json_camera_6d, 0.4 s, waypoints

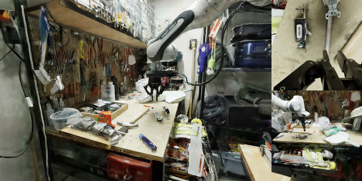R 115 54 803, 3 98 18, -100 4 -4, 23. Camera 291, -2 -98 -19
{"arm": {"position": [0.115, 0.054, 0.803], "rotation": [0.041, 0.175, -0.984, -0.999, 0.039, -0.035], "gripper": 0.023}}

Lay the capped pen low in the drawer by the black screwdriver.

{"arm": {"position": [0.115, 0.124, 0.820], "rotation": [0.012, 0.188, -0.982, -1.000, 0.020, -0.008], "gripper": 0.024}}
